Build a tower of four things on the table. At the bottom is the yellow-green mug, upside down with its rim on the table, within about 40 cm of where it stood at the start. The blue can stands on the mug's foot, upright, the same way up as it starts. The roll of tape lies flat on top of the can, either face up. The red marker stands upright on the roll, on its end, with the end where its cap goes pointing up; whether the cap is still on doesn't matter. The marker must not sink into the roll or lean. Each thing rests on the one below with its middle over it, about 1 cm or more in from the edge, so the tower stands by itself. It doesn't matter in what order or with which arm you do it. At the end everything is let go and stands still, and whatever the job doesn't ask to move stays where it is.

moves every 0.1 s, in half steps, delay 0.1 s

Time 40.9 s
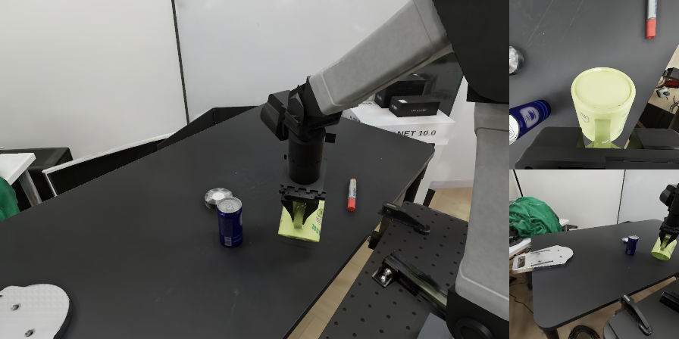C534 R518613365507594534597502474015

R509498530558510481490
R509498534558510481490
R511500535556510480490
R514506534554510482490
R518516529548510479490
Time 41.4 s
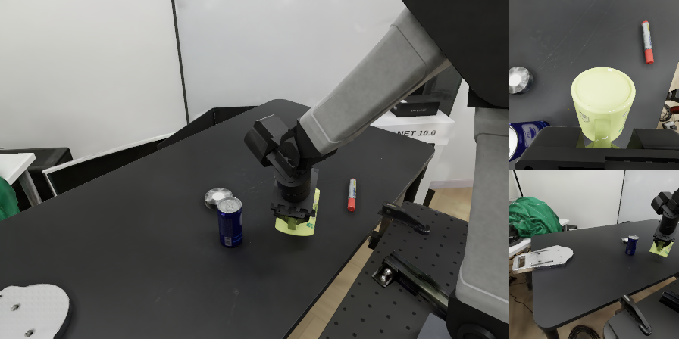C534 R516618371514577563597503475015

R524524519543510477490
R525522517540508478490
R523514518540508478490
R520508519537508479490
R517508516535508480490
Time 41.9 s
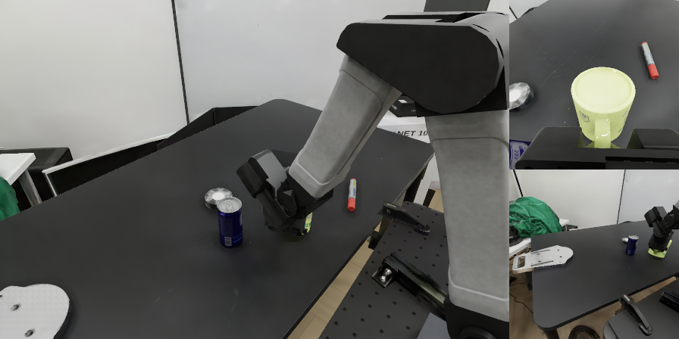C534 R515626376519558579597504475015

R519508510529508482490
R520506504524508484490
R519502502519508486490
R518500499514506488490
R515502496510506491490
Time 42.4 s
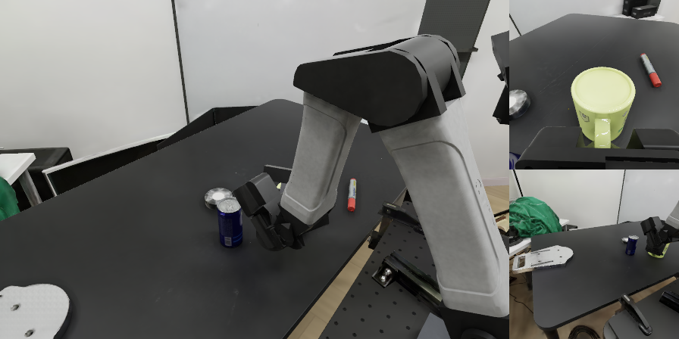C534 R515630379523545587596502474015

R514506493507504494490
R510510491506504496490
R508512491504502495490
R508510491
R507508490
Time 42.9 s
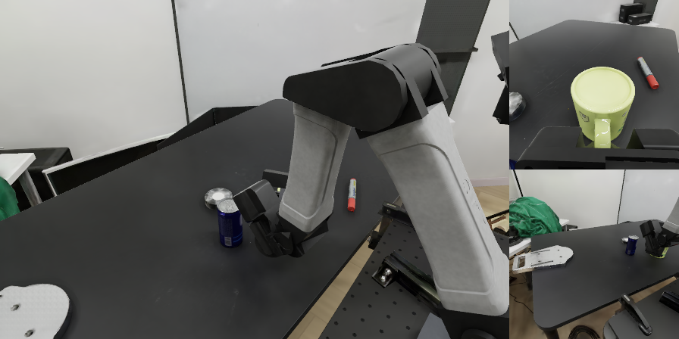C534 R516631380525540588596501472015

R507506490
R507506490
R507506490
R507506490
R507506490
R507506490
R507506490
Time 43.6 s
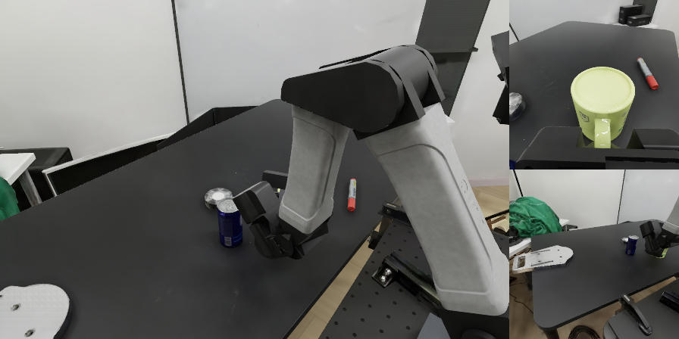C534 R516631380525539588596501472015

R507506490
R504506491
R502506494
R502504496
R502504496
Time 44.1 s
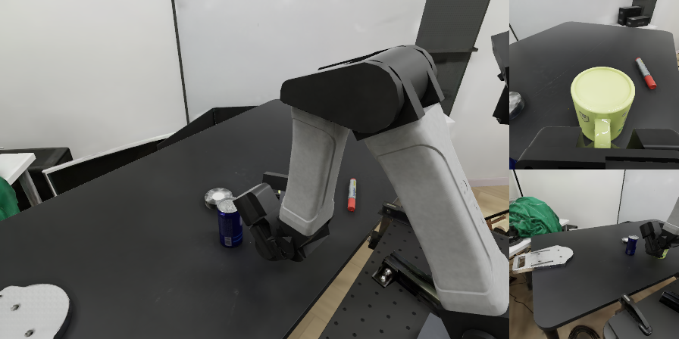C534 R517631379526539588596501472015

R502504496
R502504496
R502504496
R502504496
R502504496
R501504498
R501504498
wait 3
R501502498499500502536
R501502498499500502536
R498502499499500502531
R483480519508502508509
R482474523510502507500
R482474523510502507500
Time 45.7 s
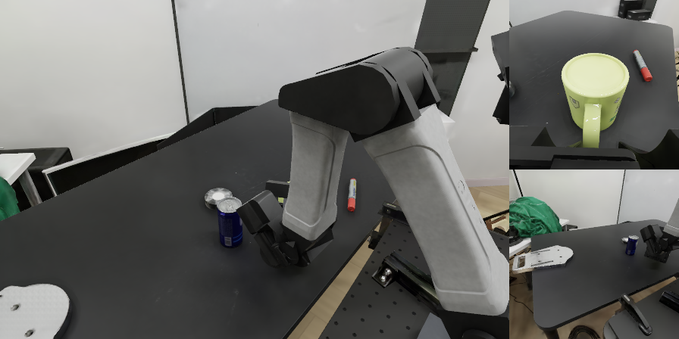C534 R519635376526543586596496473050

R484476522510502507500
R488478517509502504500
R483458504510502507524
R476436494513502510524
R465430470509498510513
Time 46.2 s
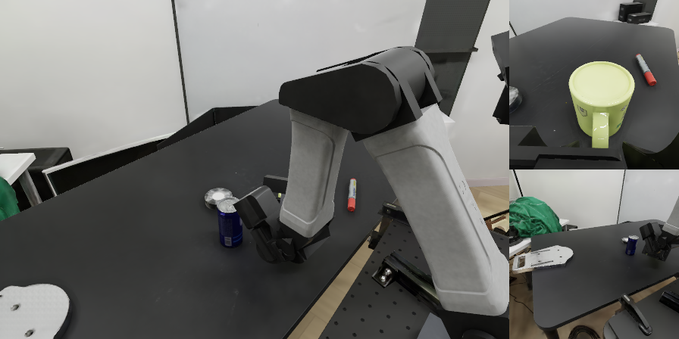C534 R516632378525540588596500472069

R464440448504496510500
R466462438496488505500
R467476440492480503500
R460480450487472501500
R452484455482464497500
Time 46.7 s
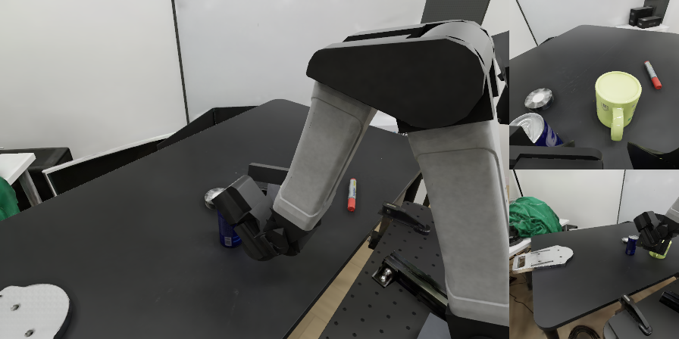C534 R507620370516540590598505480075

R442484458478458495500
R437482458479456493500
R450486470485464496500
R447480477486466498500
R452480480486470496500
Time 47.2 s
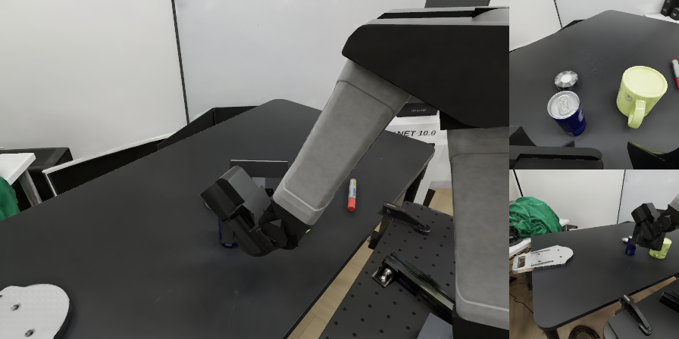C534 R498617364499550587600502501075

R452480480488470497500
R457480484492476499500
R468488493494480499500
R473494502494484498500
R477496508496486498500
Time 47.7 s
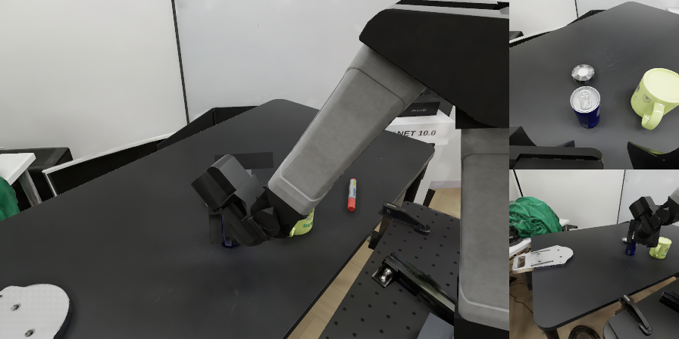C534 R491615362489555583599501513075

R478496510496488498500
R485504511494488498500
R487508514495490496500
R493512512495492496500
R497514507495494496500
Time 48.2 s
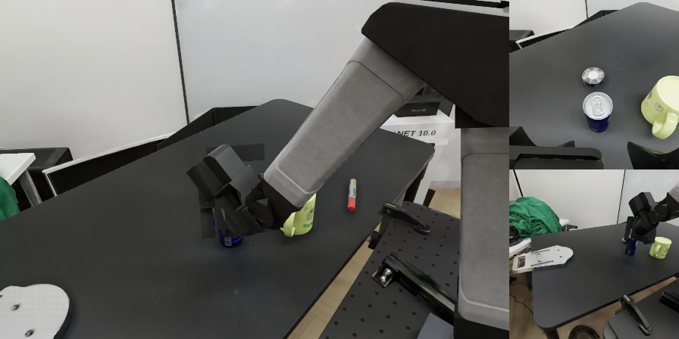C534 R487613364483555582598503519075

R501518503494494493500
R503518503496496494500
R505516504496496494500
R506518502496498494500
R504514502
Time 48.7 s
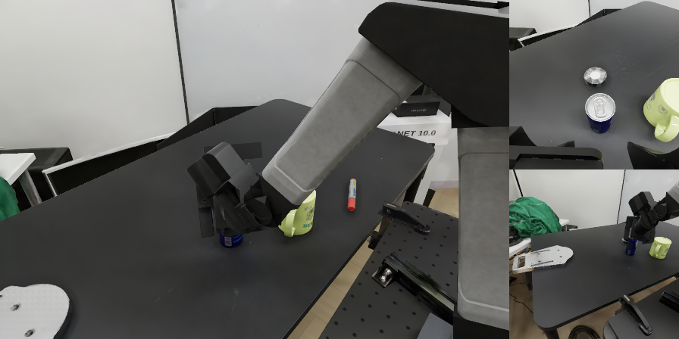C534 R486613364482556581598502521075

R502508501
hold
hold
hold
hold
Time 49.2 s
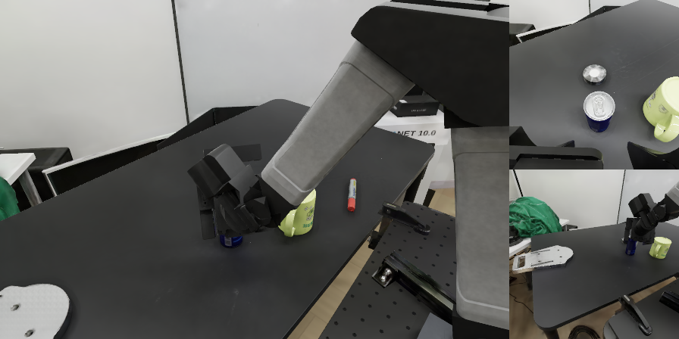C534 R487615365482558580598501521075

hold
R496510515
R491518531
R489524545
R488524549
R488516534
R488514528
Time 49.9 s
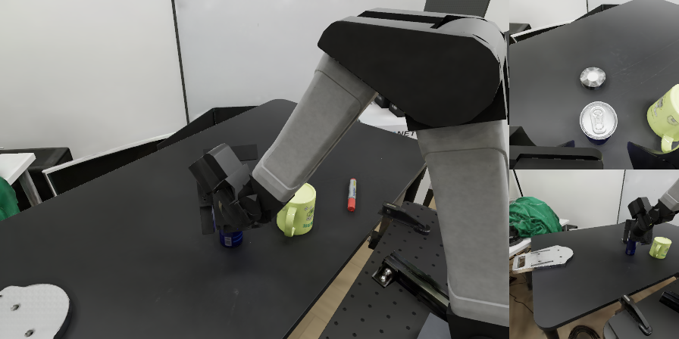C534 R485619372484558580598500520075

R489512526
R489512526
R492510523
R492508518
R493506517
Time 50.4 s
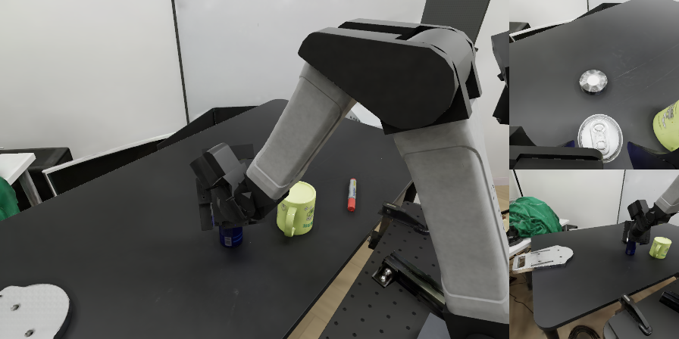C534 R484622377483558580598500520075

R493506517
R495506517502496501500
R495508517
R496506509
R497504503
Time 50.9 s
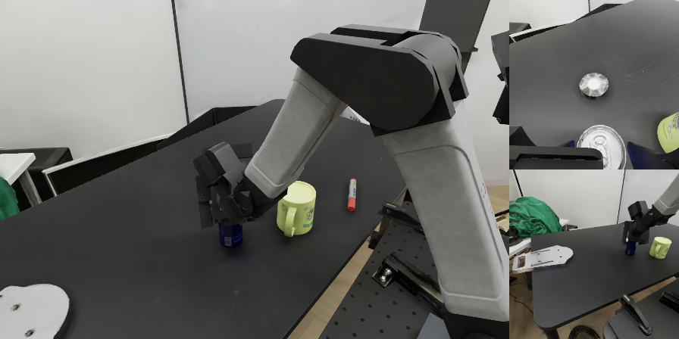C534 R483624381482558580598500521075

hold
R496498500
R496498500
hold
hold
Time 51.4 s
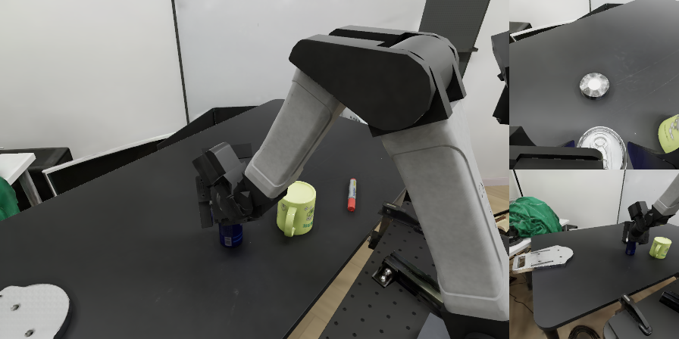C534 R483624381482558580598500522075

hold
hold
R498500499500500500460
R500500500500500500460
R500500500500500500460
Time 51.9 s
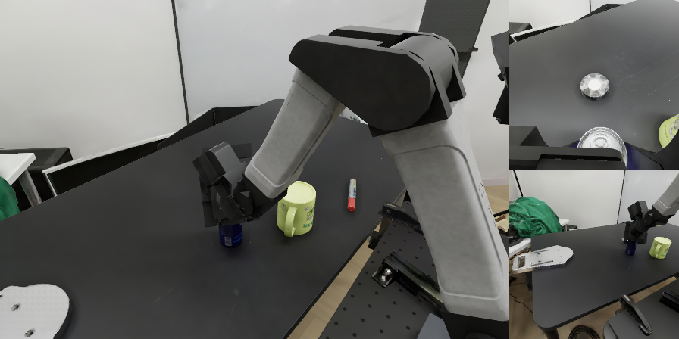C534 R483624381482558580597500522054

R500500500500500500460
R500500500500500500460
R500500500500500500460
R493450506504500506490
R487402510510500513490
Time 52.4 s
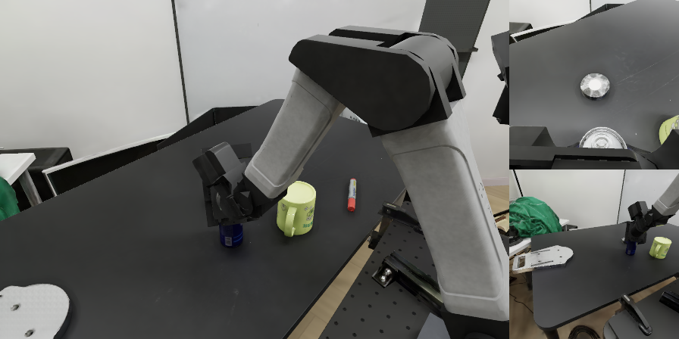C534 R483624381481558580597501522050

R501366513512500514490
R512336523514502517490
R543336531513502514490
R575356539511504509490
R587390535506502502490
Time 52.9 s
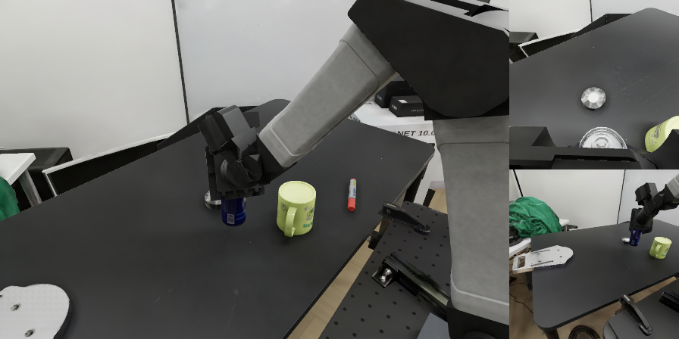C534 R486606383480556580597503522050

R588418522502500496490
R564444508
R561454509501496498490
R569460512501496498490
R581464515499498497490
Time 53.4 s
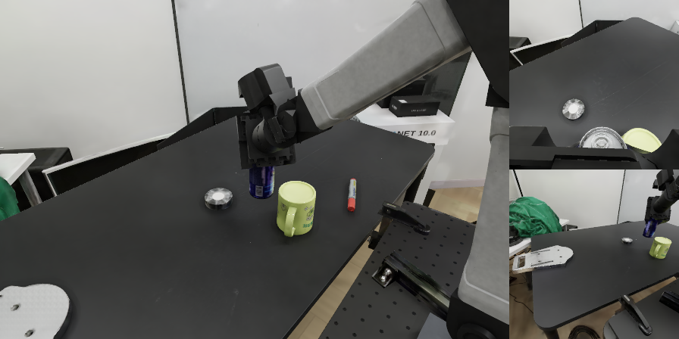C534 R501595389482557580598502520050

R583470514
R572474509
R559478504502494501490
R547476503504494502490
R533474499506494502490
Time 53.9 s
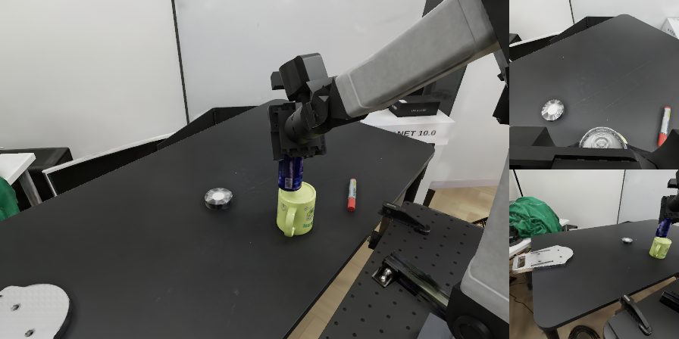C534 R516594394485560578598500519050

R521482496506496502490
R513488495507496503490
R511492494507498503490
R514496493
R516500494
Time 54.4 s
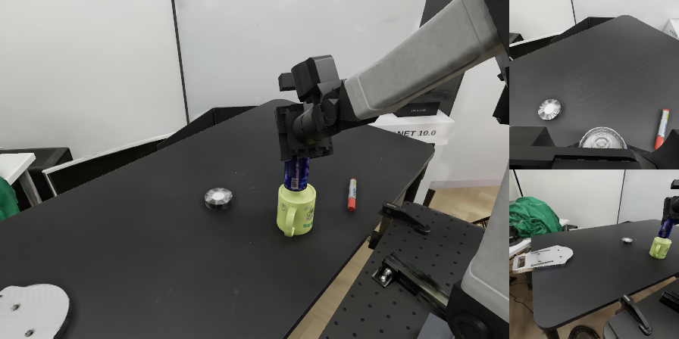C534 R518595395482559578598501522050

R515502496
R515506496
R514506493
R513506490
R512504492
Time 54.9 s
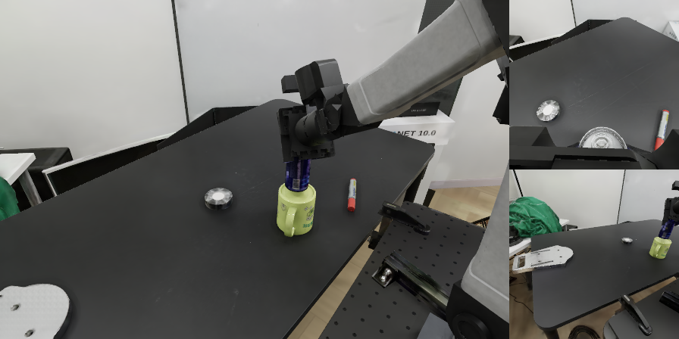C534 R519596396482558579598501522050

R510502491
R511502494
R509502493
R509500493
R505494498
R502490501
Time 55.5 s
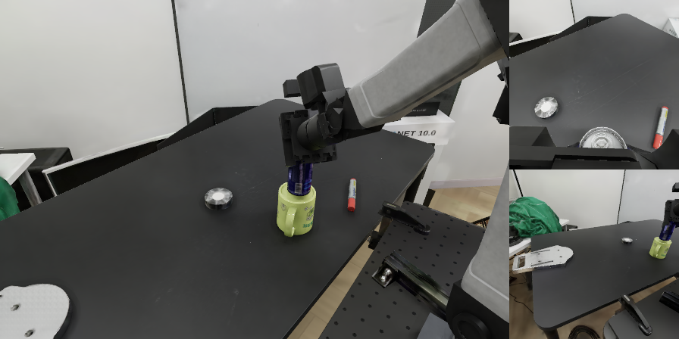C534 R520598394482559579598501522050

R499486502
R499486502
R499488502
R500490500
R500492500
hold
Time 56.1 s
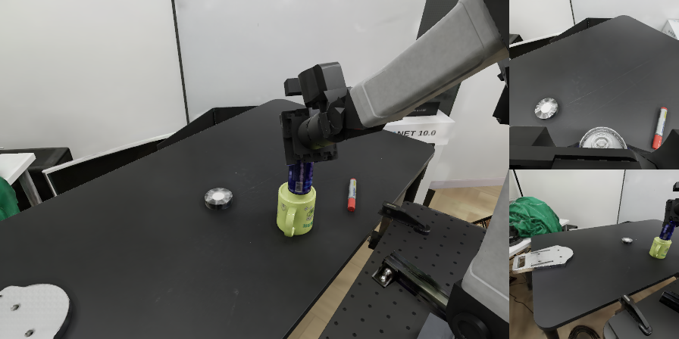C534 R521597395482558579598501521050

hold
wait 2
R496508498
R493514497498498499490
R491514496
R491520496
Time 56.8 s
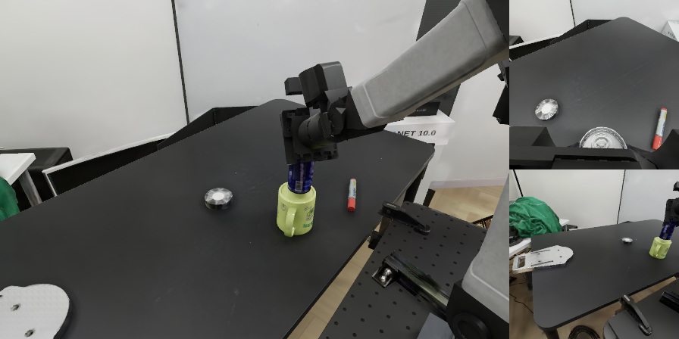C534 R521596395482557580598501521050

R493526497
R494528498
R495532496
R495538496494498498490
R496538494494498498490
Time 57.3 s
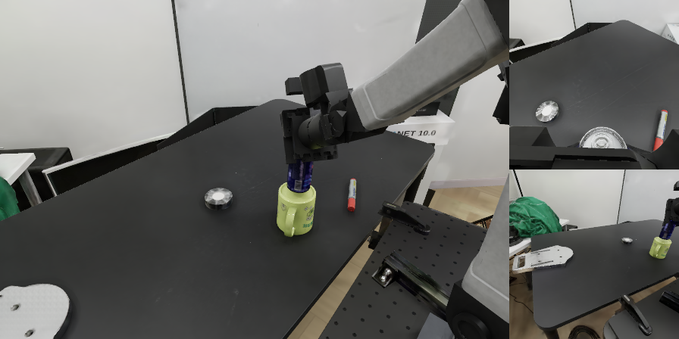C534 R520596395481555581598502521050

R496538494493498497490
R495538491491498496490
R494534493491498496490
R493534495491498496490
R493534495491498496490
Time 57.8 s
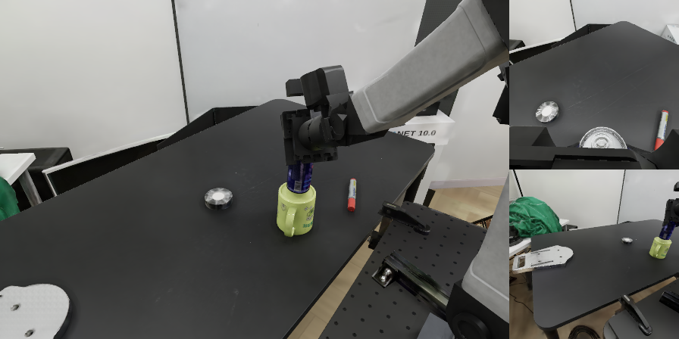C534 R520597395481555581598502521050

R495526496493498497490
R494510498
R494506498
R496506498
R496506498
R496506498
R496506500
R498506499
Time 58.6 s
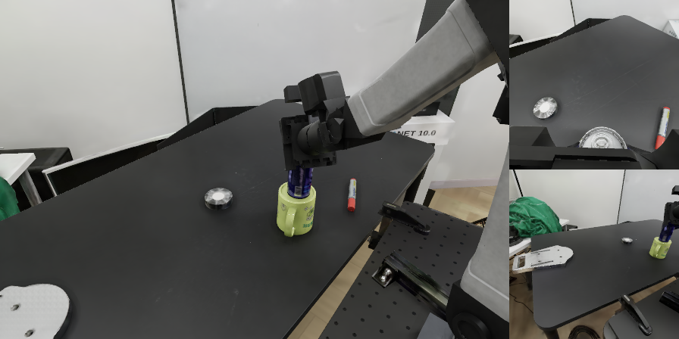C534 R520600395482557580598501522050

R499506497
R502504496
R501504498
R501504498
R502504496
R502504496
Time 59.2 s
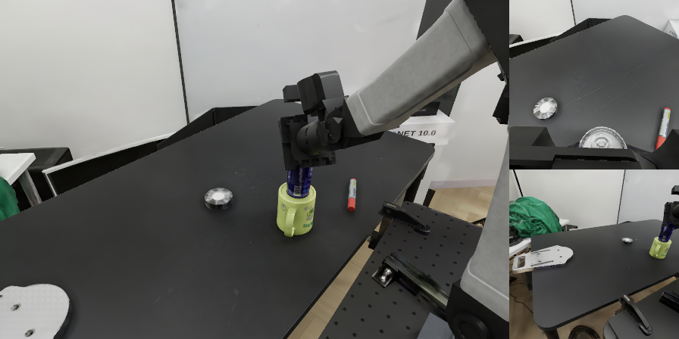C534 R520600395482557580598501522049

R502504496500500500525
R501504498500500500525
R502504496500500500524
hold
R502492501
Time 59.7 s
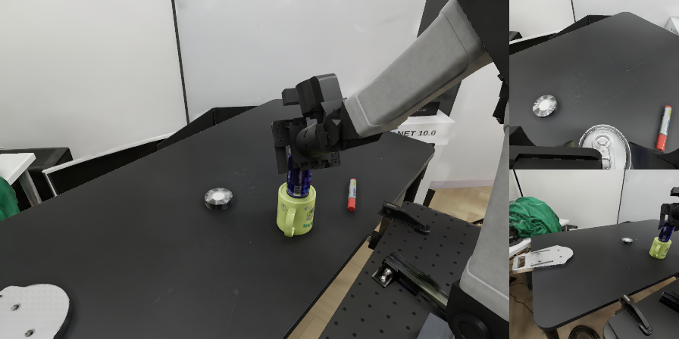C534 R520601395482559579598500522075

R502492501
R502494501
R502454490510500507500
R503414482518502510500
R502422460514500508500
R499454441507500505500
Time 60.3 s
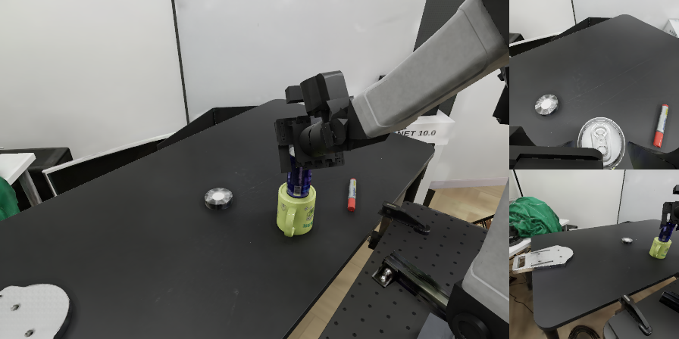C534 R521596392480556581597501523075

R501496446
R496528444491504496500
R486532446491504496500
R478530440491504496500
R467528451491502496500
